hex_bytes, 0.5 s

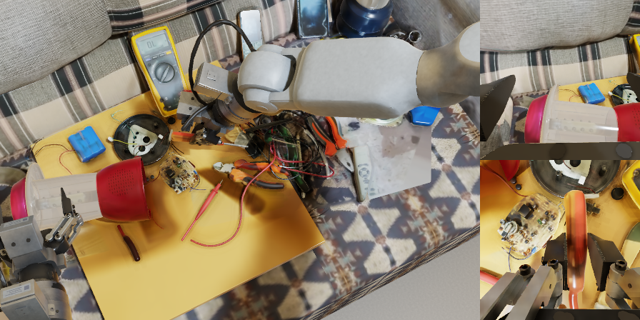R -92 1006 481, -46 88 8, 18 0 98, 20. L -331 838 295, -30 30 90, 95 2 31, 98. Camera 1076, 0 92 39, 100 0 0

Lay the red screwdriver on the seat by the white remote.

800805802800800800EC6800800800800800800000
